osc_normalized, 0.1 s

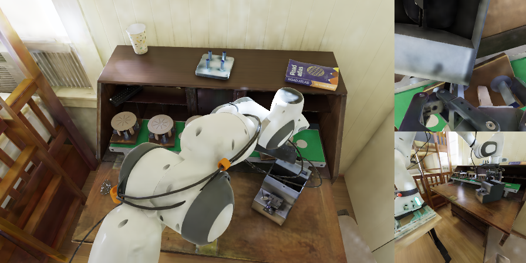R 534 -492 108, 11 -7 -99, 50 87 0, 87. Camera -18 -202 947, 64 -1 -77, -6 -100 -4

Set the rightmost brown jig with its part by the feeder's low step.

[0.001, -0.001, -0.005, 0.000, 0.000, 0.000, -1.00]
